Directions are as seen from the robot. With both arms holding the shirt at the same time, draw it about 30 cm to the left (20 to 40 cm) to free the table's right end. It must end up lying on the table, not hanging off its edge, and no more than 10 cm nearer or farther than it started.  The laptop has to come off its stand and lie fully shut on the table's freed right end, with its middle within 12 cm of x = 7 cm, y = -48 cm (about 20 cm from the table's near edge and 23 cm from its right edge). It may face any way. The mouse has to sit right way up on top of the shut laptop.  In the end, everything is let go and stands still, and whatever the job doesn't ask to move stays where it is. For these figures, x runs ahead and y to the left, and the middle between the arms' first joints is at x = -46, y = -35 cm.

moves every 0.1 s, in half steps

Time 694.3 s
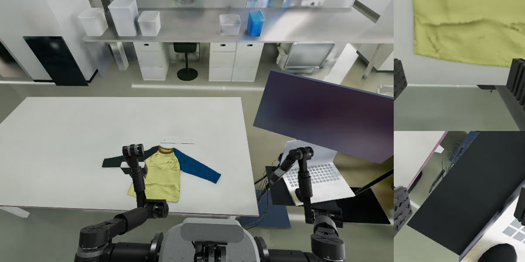C551 R622783387500600503580498560080e649765325 L402785395500600500600500497080e426772337

L486520503500504500500e488510493
L455570512500512502500e455532472
L416626510498520504500e415556446
L388660493496522504500e390564425
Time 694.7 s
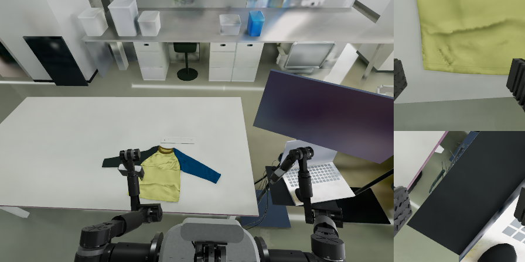C551 R622783387500600503580498561080e649765325 L391803398500600501599500485080e416778331

L379664476496520502500e386558415
L392636465498516500500e398542423
L426586469498508500500e433524447
L467534484e473508479
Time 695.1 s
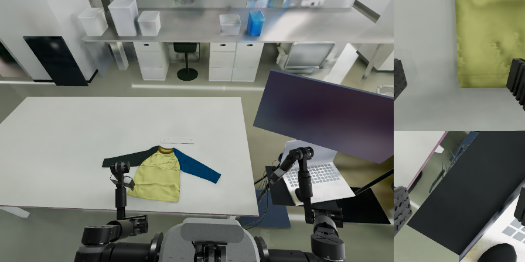C551 R622783387500600503580498560080e649765325 L372827393500600500597500475080e398787318

L494506494
hold
L504500500
L504500502
L504500502
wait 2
R492504508502498502500e492504500
R469518527504496508500e472514503
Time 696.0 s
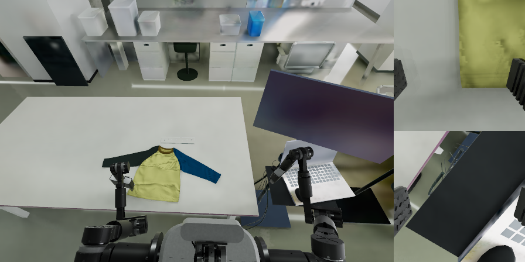C551 R621783389499600505579498561080e646766325 L371827393500600500597500475080e398787318

R436536553509492516500e442528505
R407550572513488523500e414538504
R384562582517486527500e392544501
R364572584517486529500e372544496
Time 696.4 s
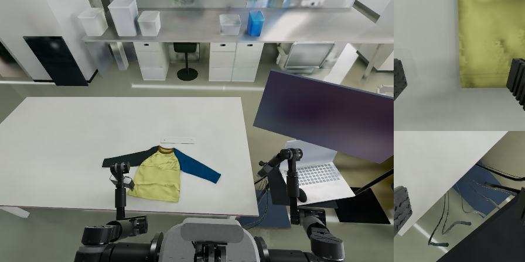C551 R601794406482597517573502568080e629773325 L372827393500600500597500475080e398787318

R348580579517486527500e357538491
R337584572517486525500e349530485
R330582556515486523500e347518479
R328578540515486521500e353508475
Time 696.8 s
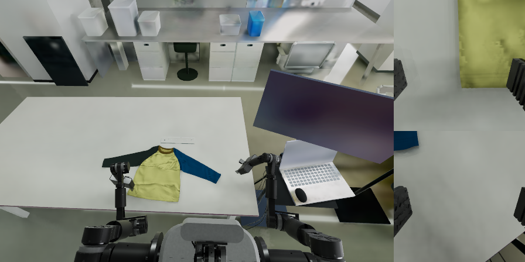C551 R570812423465589528565501576080e599778323 L372827393500600500597500475080e398787318

R333570524513486517500e362498470
R346560509511488514500e379490472
R366546502509490512500e399486475
R396532495504492508500e425486482
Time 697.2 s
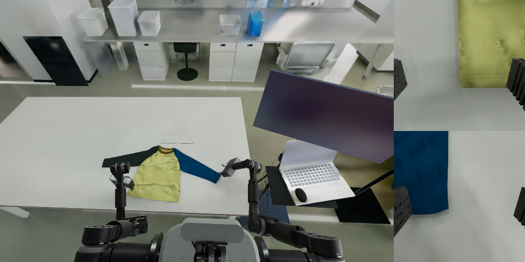C551 R544823426456584533559499581080e577777318 L372827393500600500597500475080e398787318

R436516493502496504500e457490488
R474504495e484498493
R492502498
R498502500
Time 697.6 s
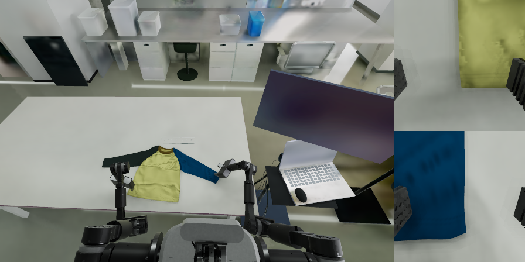C551 R536825426455583533557499582080e572776316 L372827393500600500597500475080e398787318

hold
hold
hold
R500500500500500500470 L500502500500500500469
R502504500500498500470 L502504500500500500469
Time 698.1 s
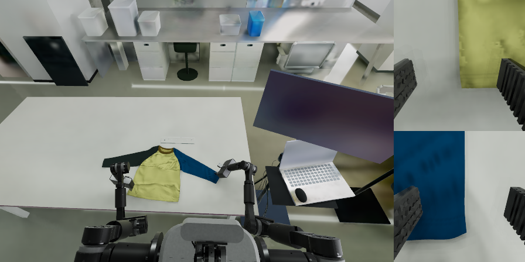C551 R536825426454583532557499582059e572776316 L372828393500600500597500475058e398787318

R500504500500498500486e538514502 L502506500500500500485
R500504500e546516502 L502506498
R510510500 L502504498
R506506502 L502504500
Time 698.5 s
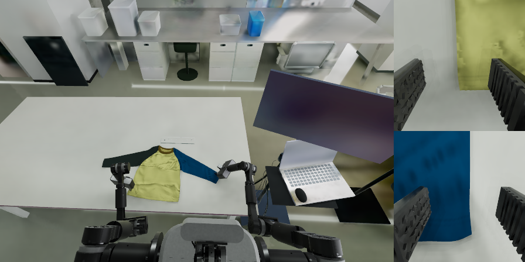C551 R535827425454583532556500583051e578778317 L372828393500600500597500475050e398787317

R502504500e528508501 L500504500
R500504500e536510500 L500506498
R506508502 L502506498
R504506502 L502506498
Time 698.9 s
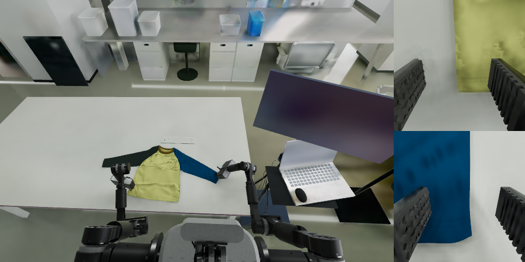C551 R535828425454583532556500583050e582779317 L372829393500600500597500475050e398787317

R502504500 L502504500
R500504500e524506501 L502504500
R500506500e530506501 L500504500
R506506500 L500506500
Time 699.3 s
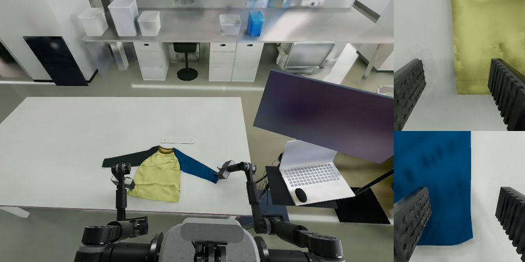C551 R535829425454583532556500583050e585779318 L373830393500600500597500475050e398787316

R504504500 L500506500
R502506500 L500506498
R500506500 L500504500
R500504500e520504501 L500504500
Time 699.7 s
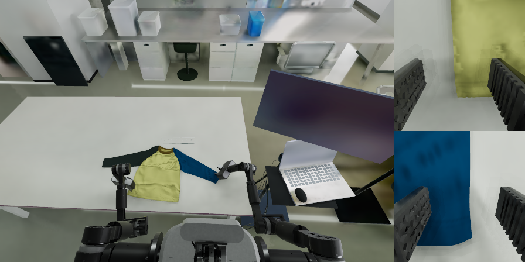C551 R535829425454583532557500582050e586779318 L373831393500600500597500475050e398787316

R500504500e522504501 L500504500
R506506502 L500506498
R502504500 L500506498
R500504500 L500506500
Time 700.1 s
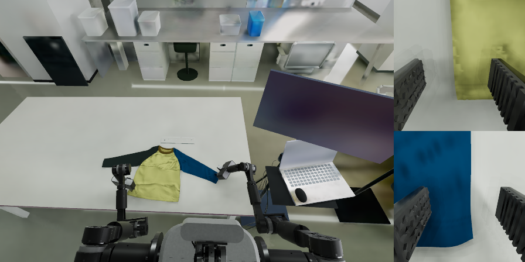C551 R535830425454583532556500583050e588780318 L373832393500600500597500475050e399788316

R500506500 L498506500e508498504
R500504500e514504499
R500504500e516504499 L502504500
R504506500 L502504500
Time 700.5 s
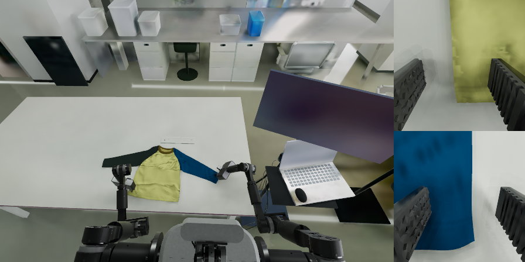C551 R535831425454583532556500583050e590780319 L373833393500600500597500475050e400788316

R502506500 L500504500
R500504500 L500506500
R500504500 L498506500
R500504500
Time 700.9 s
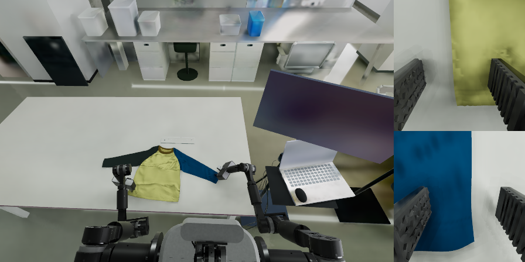C551 R535832425454583532557500582050e590780319 L373834393500600500597500475050e400788316

R500500500 L500500500
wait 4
R500502500
hold
hold
hold
R498504502
R496506502
R498504500500500500460 L500502500500500500460
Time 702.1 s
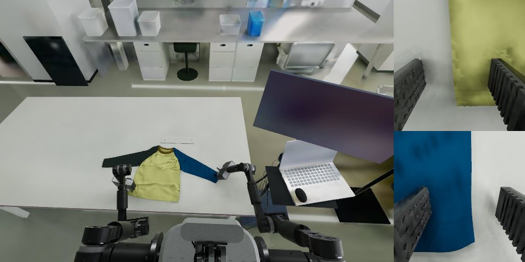C551 R535832426454583532557500582042e590779319 L373834393500600500597500475041e400788316

R500500500500500500460 L500502500500500500460
R500500500500500500466 L498500500500500500466
R500500500500500500484 L500500498500500500483
R500500500500500500492 L500502498500500500490
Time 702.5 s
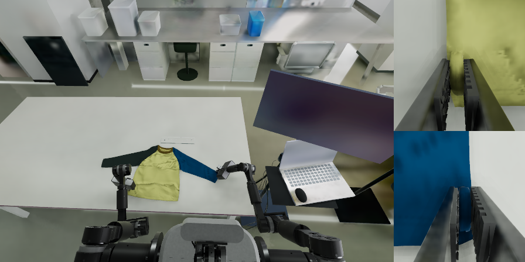C551 R535832426454583533557499582009e590779319 L372834393500600501597501476009e399788316

R500500500500500500492 L500502500500500500490
R500500500500500500492 L500500500500500500490
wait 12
R496496498 L496496500
R492490498 L492490500
R484490497 L482492501
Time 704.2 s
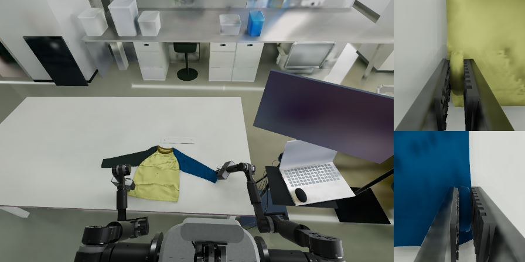C551 R534832426454583532557499582009e589779319 L372833393500600500597500476009e399788316

R476494495 L474494503
R472496493500502502492 L470494503
R472494495 L470496501500502500491
R482496497e508500502 L482498501
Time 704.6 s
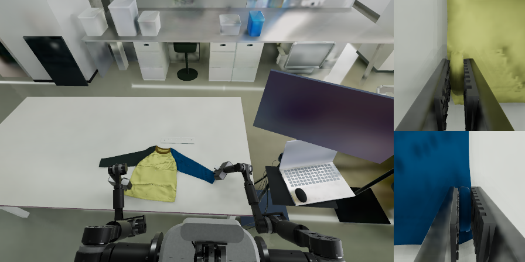C551 R529831424454583532558500582009e587779319 L366833393500600500597500475009e395787317

R482498495e512502499 L480498501
R480502493502500500492 L476500503
R474500493 L472500503
R472500493500502502492 L470498501500502500491
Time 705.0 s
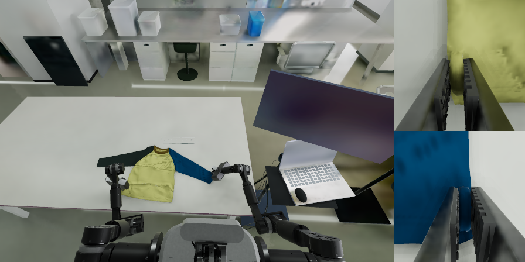C551 R525831424454582533558499582009e587779318 L361833394500600501597500474009e392786317

R472498493 L470498501
R472498493500502502492e502500500 L470500501
R482500497e512500501 L482500501
R486500497 L482498501
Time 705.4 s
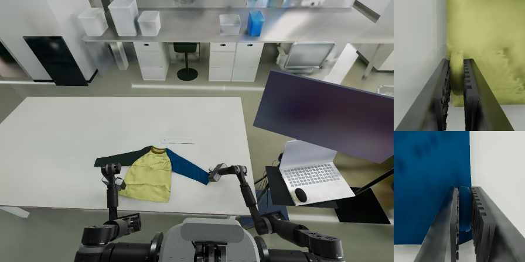C551 R519831422453582534559501581009e586779318 L356832394500600500596500474009e389785318

R478500495502500502492 L476498503500502500491
R474500493 L472500503
R472500491 L470500501
R472498493500502502492e502498502 L470498501500502502491
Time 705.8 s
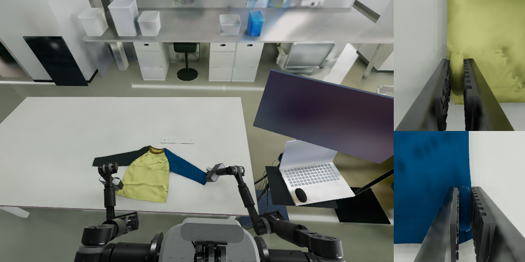C551 R514831421452581535560500580009e584779317 L351833394500600500596500473009e385784319

R470498493e504498504 L470498501
R486502497 L482500501
R484498497 L482500501
R478498495500502502492 L474500501500502500491
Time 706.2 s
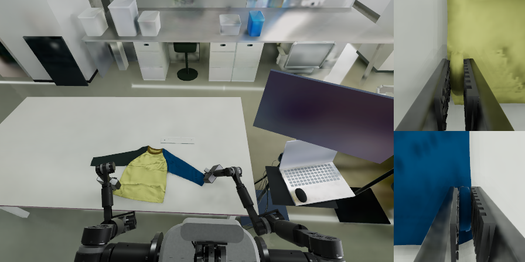C551 R510831420452581535560501580009e584779317 L346833394500600501596500472009e382783319

R472498493 L470498501
R470500491500502502492e504498504 L470498501
R470500493e508496508 L470500501
R476500495502500500492 L472500501500502500491
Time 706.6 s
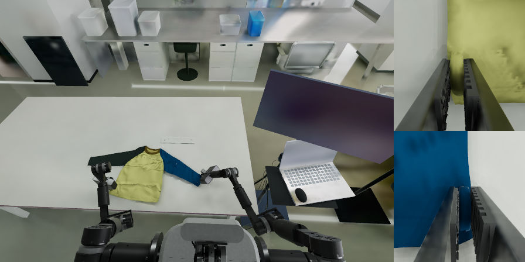C551 R504831419452580536561501579009e583778318 L340833395500600501596500471009e378781320

R486498497 L482498501
R482498495 L482498501
R476500495 L474500503
R472498493502502502492e502496508 L470500503
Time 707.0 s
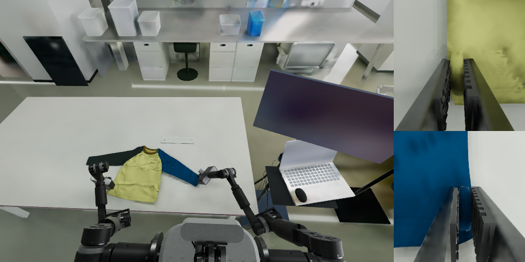C551 R501831418452580537562501579009e581778318 L337833395500600501595500470009e375780320

R470498493e506496508 L470498501500502500491
R476500493 L470498501
R474498493500500502492 L470498501
R482498497 L482498501
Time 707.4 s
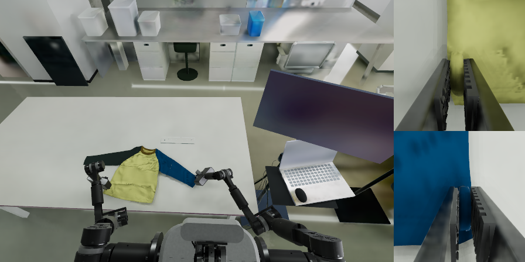C551 R495831416451579538562502578009e580777318 L330833395500600501595500469009e371777321

R482500495 L482498501500502500491
R476500495500502502492e502492510 L476500501
R470498493e505492512 L472500501
R476500495502500500492 L470498501500502500491
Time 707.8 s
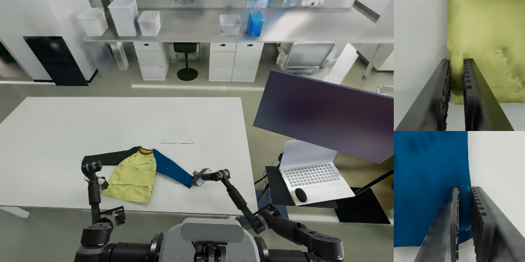C551 R490831415450578538563502577009e579775320 L325833396500600501595500468009e368775322

R474498495 L470498501
R472498493 L470498501
R470498493502502502492 L470498501500502500491
R470498493e498490510 L470500501
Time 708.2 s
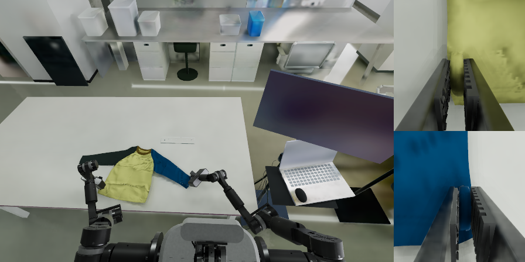C551 R483831414450577540564503576009e576774320 L319833396500600501594500467009e364773323

R470500491e501488516 L470498501500504502491
R476500495502500500492 L470498501
R474498493 L470498501
R472498493 L472498501
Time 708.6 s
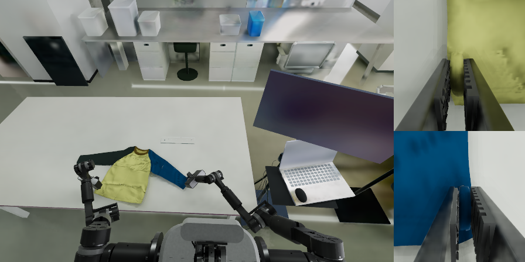C551 R479831413450577540565502576009e575773321 L314833396500600501594500466009e361770324

R470498493500502502492e491486512 L470498501498502500491
R470498493e495486514 L470500501
R474498495 L470498503
R472498493500502502492 L470498503500502500491
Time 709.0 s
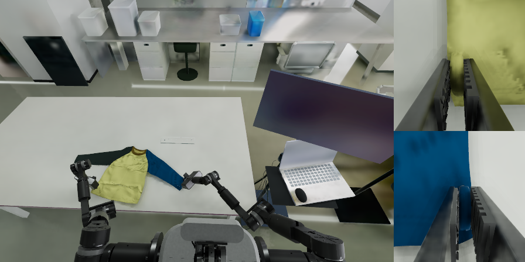C551 R473831411450576541566503575009e572770322 L308833397500600500594500465009e357767326

R470498493 L470498501
R470498493 L470496501
R472498493502502502492e491484512 L470498501500502500491
R472500493e493484514 L470500501
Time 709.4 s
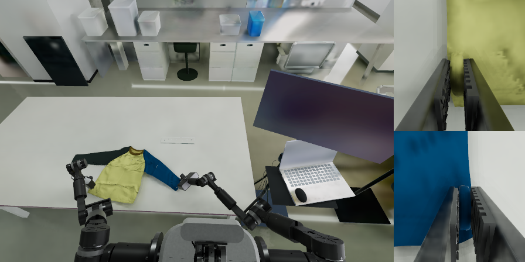C551 R466831410449575542567504574009e568768323 L301833397500600500593500464009e353762328

R474502495 L470500501
R472500493 L472500501500502500491
R472500493 L472498501
R472502493 L472502501
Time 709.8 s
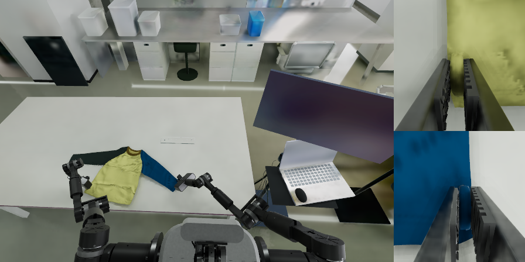C551 R461832409449575543567503574009e565765324 L296833398500600501593500463009e350757330

R474504493 L472504501
R484502495e495484512 L484502501
R494500498500502502524e503492512 L494498500500500500523
R502500502502500500524 L500498500500500500523
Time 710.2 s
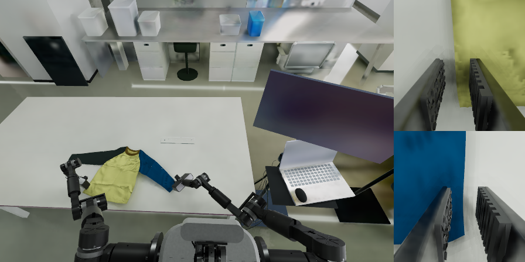C551 R457831408448574543567504574019e562762326 L292834398500600501592500462019e348754332

R500502500500500500513 L500500500500498500512
hold
hold
hold
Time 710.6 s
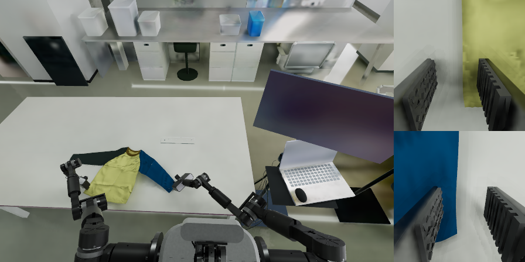C551 R457831409448574544568504574032e563762326 L293834398500600500593500462032e348754332

R516470495500500500540 L510476492
R534440490500500500540 L521452481
R550424492502498500531 L535440482502500502540
R564418491502500500510 L545432484500500502540
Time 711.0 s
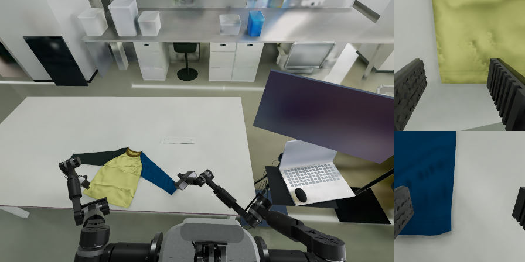C551 R465818406449575542567504574078e573767326 L299823394500600500593500463058e351760327

R570416493 L551430488500502500531
R568416493e573510521 L554430489502502500511
R568416493e569500525 L554430491
R570414493 L556428491
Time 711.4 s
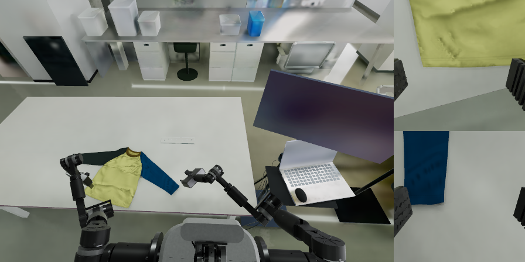C551 R477803402449575542567505574079e586770328 L309809392500600500593500462079e355765325

R568414493 L554428491
R568414495 L554428493
R560422495 L548436494
R552430498 L540444496
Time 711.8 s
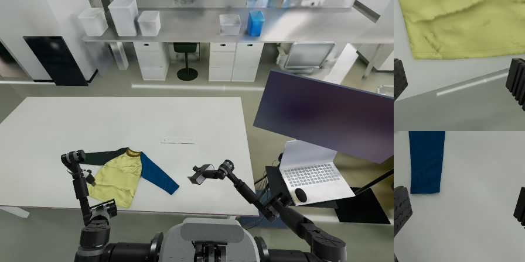C551 R492784399449575542567504574079e597769332 L321793389500600500593500462079e359767327

R528462501 L522470499
R508488504 L506494504
hold
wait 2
R500460502
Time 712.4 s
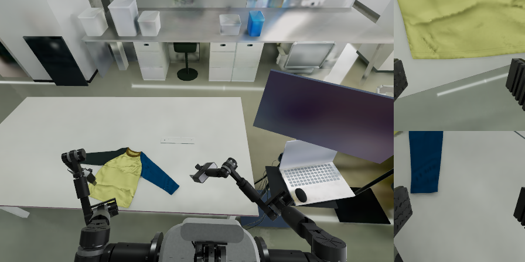C551 R495780400449575542567504574079e599767334 L323790389500600500592500462079e360766328

R500420500
R498442504
R496480504
hold
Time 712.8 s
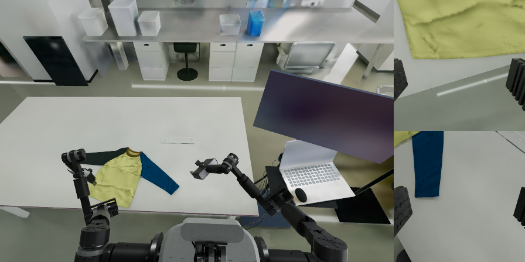C551 R495771401449574543567503574079e598763338 L323790389500600500592500462079e360766328

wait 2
R508504500500498498500e508496504
R530518503500498492500e533490512
R562536509499498486500e565478523
R599550517497498480500e599466529
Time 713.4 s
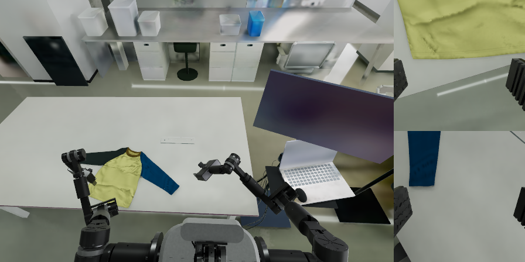C551 R503776400453578540565500576079e607760341 L323790389500600500592500462079e360766328

R641562521495500474500e628450530
R679566526493504468500e649432525
R719564526490508466500e667412514
R753554520486514467500e678396498
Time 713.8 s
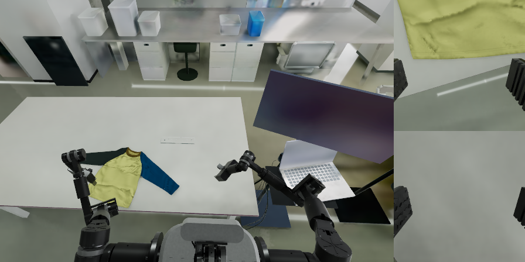C551 R534788402469588535566493575080e633748345 L323790389500600500592500462079e360766328

R781540509480522467500e679382476
R796518492479530469500e674372452
R799500472479538475500e665370426
R786484450479542481500e652374403
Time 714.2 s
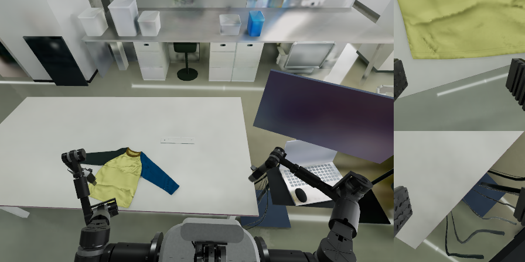C551 R599794396495598520580491560080e672720333 L323790389500600500592500462079e360766328

R765472429477546487500e631386386
R732466417480548495500e608400377
R696466411484546499500e588416374
R656468411486542503500e566434381
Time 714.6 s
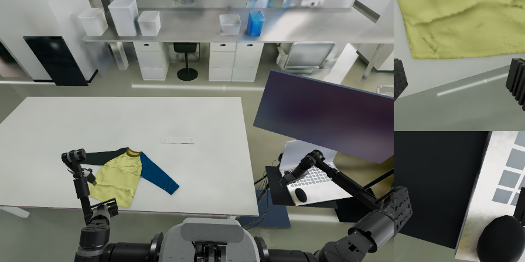C551 R643788378502600505595497532080e694701310 L323790389500600500592500462079e360766329

R616474420490534504500e547452398
R581480440494526504500e530468422
R546488464496516502500e516482453
R517496487498506500500e505494484
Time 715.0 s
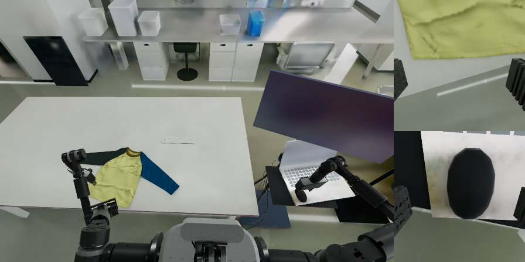C551 R657785367500600500599500517080e700694295 L323790389500600500592500462079e360766329

R504498498
hold
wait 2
R506510502
R512520501
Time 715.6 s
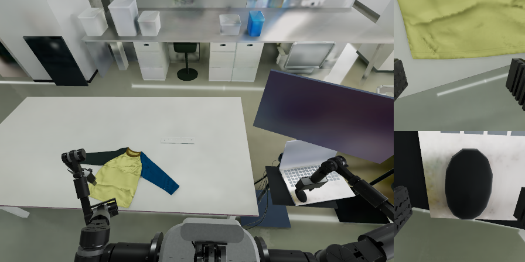C551 R658785368499600500599500516080e700694295 L323790389500600500592500462079e360766329

R516524499
R516526497
R510518498
R504518498
